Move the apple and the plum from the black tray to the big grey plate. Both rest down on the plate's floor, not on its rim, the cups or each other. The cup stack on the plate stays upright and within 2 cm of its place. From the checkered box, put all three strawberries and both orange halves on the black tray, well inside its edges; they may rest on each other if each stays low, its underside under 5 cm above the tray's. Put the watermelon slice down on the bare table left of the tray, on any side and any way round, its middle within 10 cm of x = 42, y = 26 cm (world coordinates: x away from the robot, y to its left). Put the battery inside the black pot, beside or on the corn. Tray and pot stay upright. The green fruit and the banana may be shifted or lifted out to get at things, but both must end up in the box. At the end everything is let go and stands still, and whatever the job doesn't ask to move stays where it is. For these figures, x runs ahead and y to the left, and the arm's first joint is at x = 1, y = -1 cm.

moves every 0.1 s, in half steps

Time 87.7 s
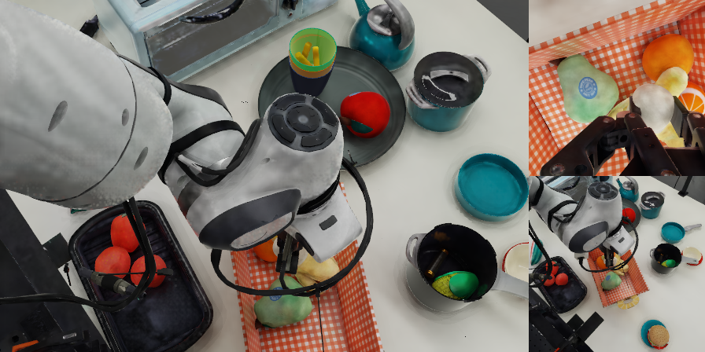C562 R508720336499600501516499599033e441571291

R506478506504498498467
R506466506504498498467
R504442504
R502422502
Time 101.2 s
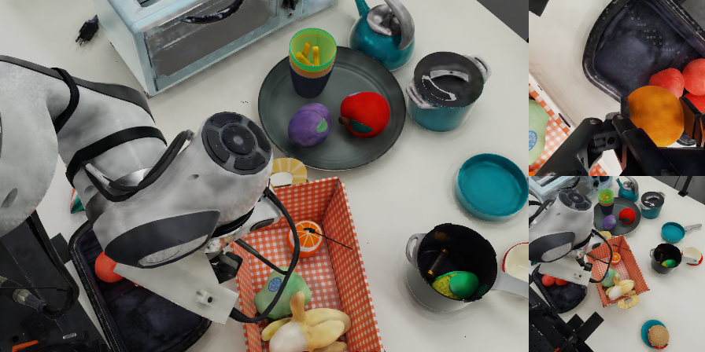C562 R469713325473596497411476539050e427560277

R382592442493492493490
R413606457494494496490
R452596478
R479586492
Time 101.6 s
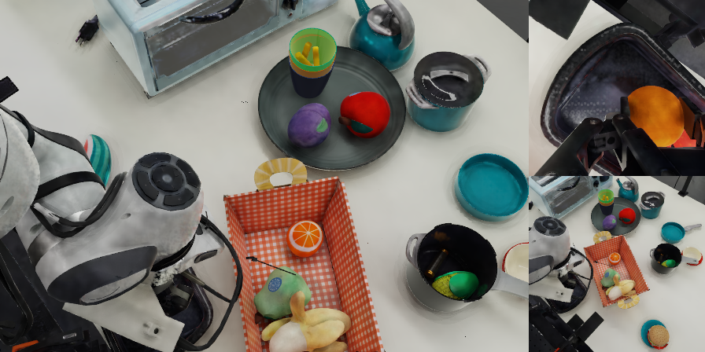C562 R452728316475596491409479535050e429563282

R496568502
R504552506
R507532513
R509516515
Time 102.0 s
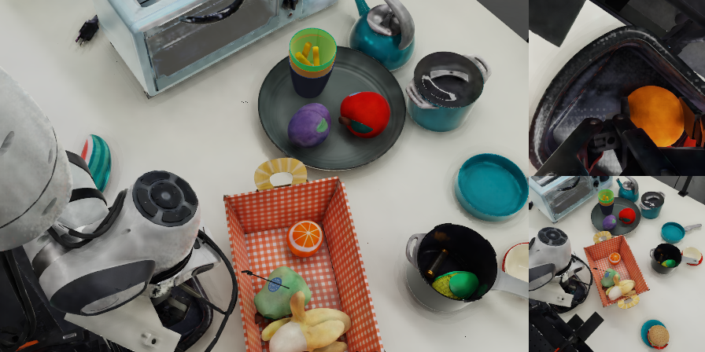C562 R451735315474596490409479536050e436567288

R509508513504500496517
R509502511504498496517
R507502511504498496517
R507502509504498496511
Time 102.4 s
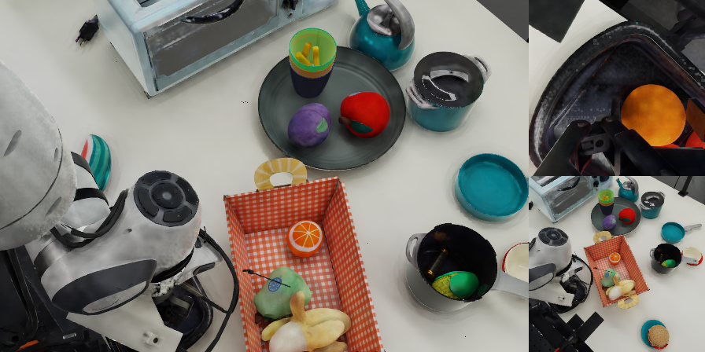C562 R452735316475596491409480536066e436568288

R505502508
R502502504
hold
hold
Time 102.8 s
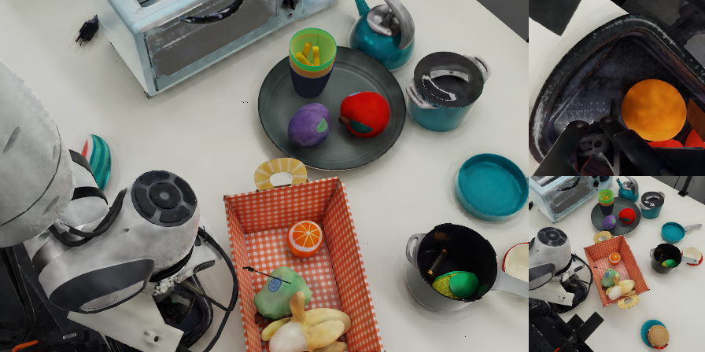C562 R452736317476597492409480535067e436568289

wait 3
R506478500
R512456503
R529414508500504500500
R541378511500506500500
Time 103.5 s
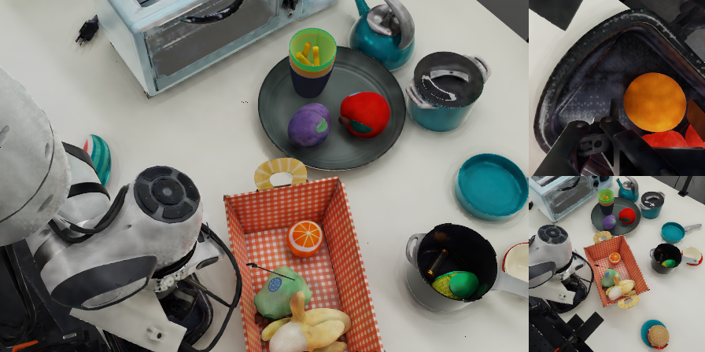C562 R453734317476597493409480535067e435567288

R572356522504514494500
R598348528507520489500
R622372536507526485500
R639402537507530485500
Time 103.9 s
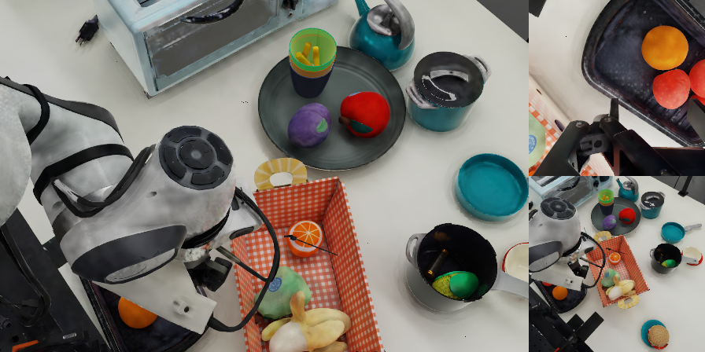C562 R470714325483598502411484542067e425560277

R653444542505532486500
R661478545505532488500
R663506547505532490500
R666526553505532490500
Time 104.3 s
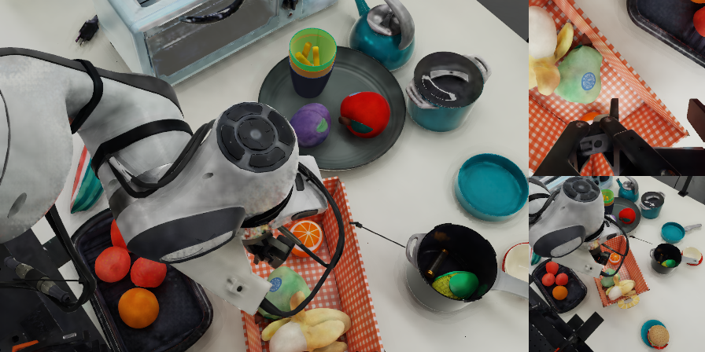C562 R492707333492599510416488553067e429561278

R652538552505528490500
R634544551503524492500
R597544538500518496500
R570540530500512500500
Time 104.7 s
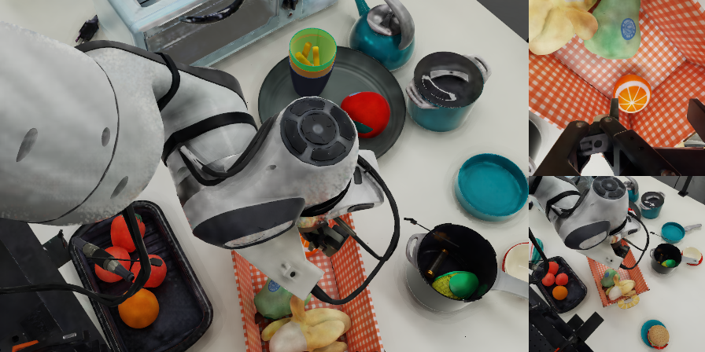C562 R510712339497599512421490560067e440568284

R543528515500508502500
R525516508500508502500
R516506501500506500500
R510500499
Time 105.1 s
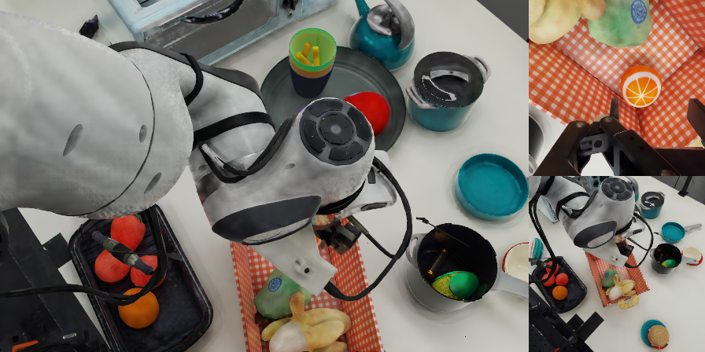C562 R513715341498599513421490561067e443571287

R506500496
R504500496
R504500496
hold
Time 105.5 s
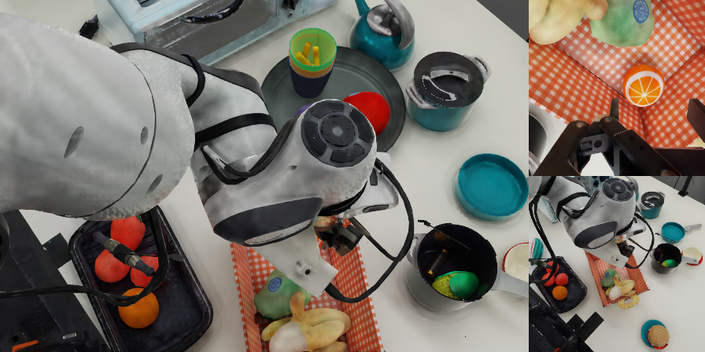C562 R514715341498599513422490562067e444571287

hold
hold
hold
hold
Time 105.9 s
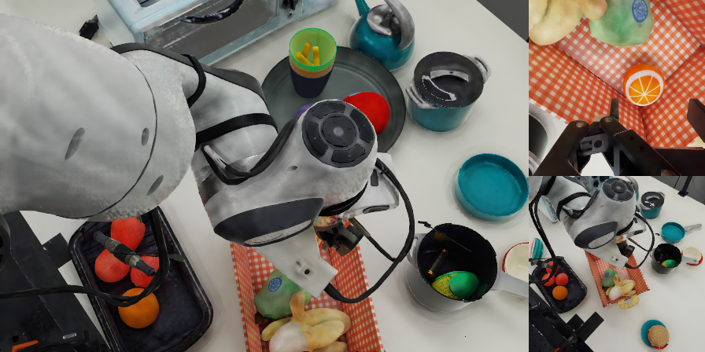C562 R514715341498599513423490563067e444571287

hold
hold
hold
R500522502498496500493
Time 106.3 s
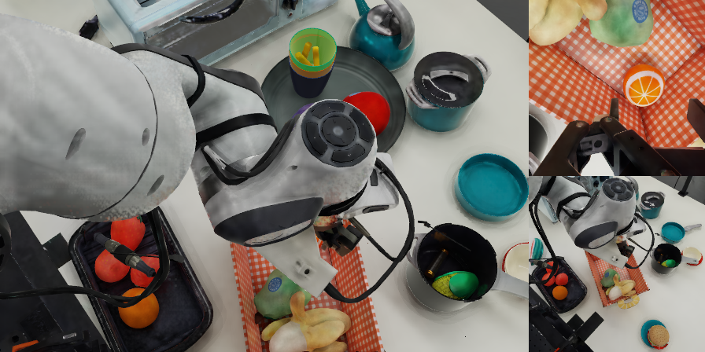C562 R514715341498599513423490563066e444571287

R499546508498492498493
R497576512498490498495
R499598514498490498500
R501596512498490498500
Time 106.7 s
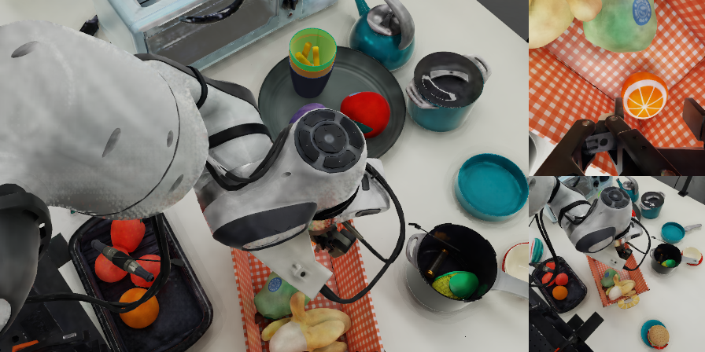C562 R513724342498599511421491561059e448575290

R505586510500492498500
R509564509500494498500
R509544507502494498500
R510524505502494498500
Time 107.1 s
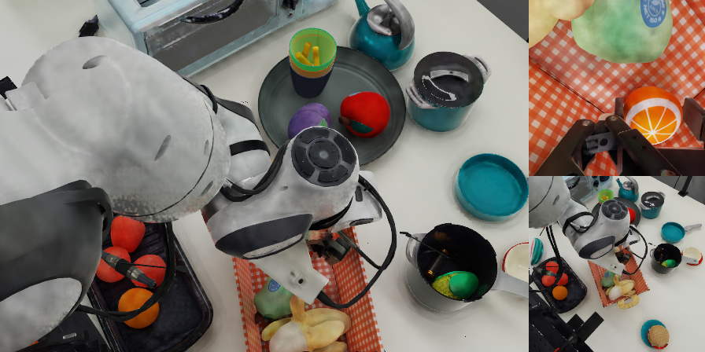C562 R513734343498599511421492560059e453582294

R508512503502494498500
R506504500
hold
R502496498502494500460
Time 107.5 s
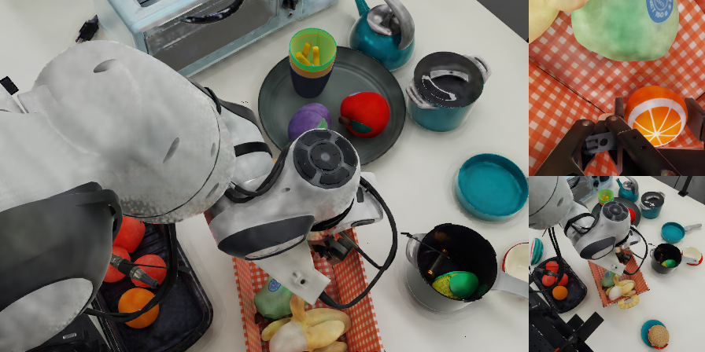C562 R513735344498599511421492560059e454583295

R502496498502494500460
R500496498500496500460
R500496498500498500460
R498496498500498500460
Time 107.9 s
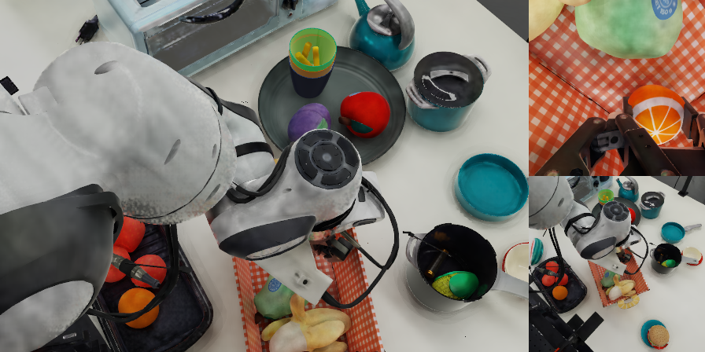C562 R514735344498599511420492559045e455583294

R498496498500498500460
R498482496
R498466494
R499434490
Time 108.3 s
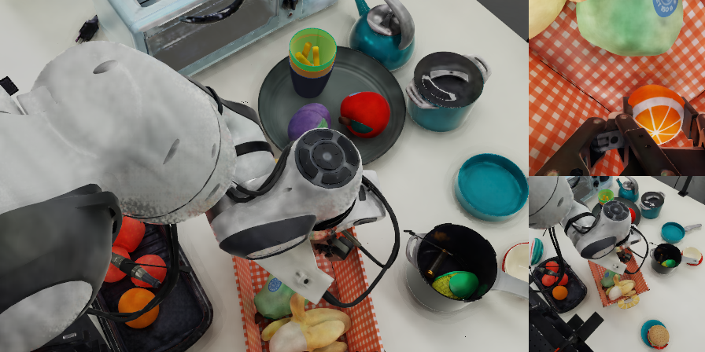C562 R514734344499599512420492559045e454582294

R497404486
R491376481
R484358477
R478372474
